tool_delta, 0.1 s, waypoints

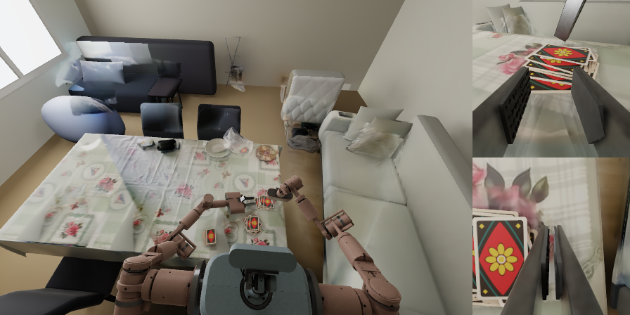R 284 1168 654, 6 94 34, 98 0 -17, 3. L 131 1173 640, 94 25 24, 24 0 -97, 36. Camera 1199, 1 75 66, 100 -1 0

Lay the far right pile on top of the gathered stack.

R497503507500500501502 L496500502500499499499
